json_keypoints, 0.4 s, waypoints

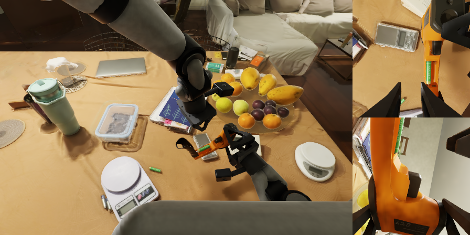R 407 -98 158, 87 49 2, -14 20 97, 72. L 411 -11 203, 10 -26 -96, -89 -46 3, 23. Base. Camera 63 59 591, 70 1 -71, 1 -100 0
{"right": {"points": [302.3, -157.0, 155.1, 413.1, -107.2, 112.9, 400.5, -88.9, 202.5]}, "left": {"points": [398.6, 20.3, 318.4, 391.9, -20.7, 203.8, 430.3, -1.0, 202.7]}, "base": [0.0, 0.0, 0.000]}

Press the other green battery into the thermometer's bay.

{"right": {"points": [305.9, -184.3, 158.4, 414.7, -132.5, 135.0, 408.1, -121.8, 185.2]}, "left": {"points": [412.7, 47.9, 329.9, 404.9, 11.6, 213.7, 445.9, 27.1, 214.4]}}
